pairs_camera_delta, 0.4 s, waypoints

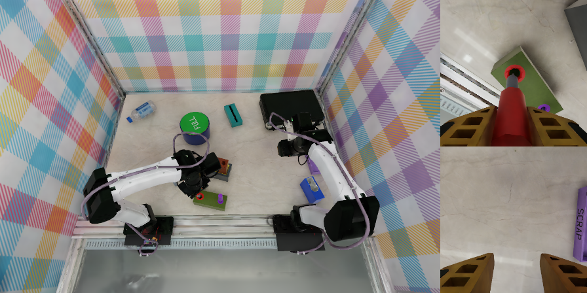R 279 14 909, -4 14 99, 99 -12 5, 39. L -90 174 866, 2 49 87, 77 -57 30, 25. Camera 967, -1 -50 -87

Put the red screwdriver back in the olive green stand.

R: grip=+1 | L: position x=+3 y=+0 z=+1 rotation rx=+0.4 ry=+1.5 rz=+0.7 grip=-25
